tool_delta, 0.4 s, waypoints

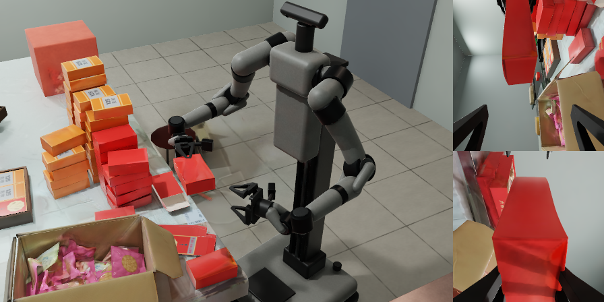R -131 1049 1461, 25 2 -97, -1 -100 -2, 38. L 23 1057 1279, -84 8 54, 7 100 -3, 78. Base. Camera 1369, 0 56 83, 100 0 0

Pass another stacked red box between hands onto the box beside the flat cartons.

R505506519500517499462 L506491509504508500501 B500500500
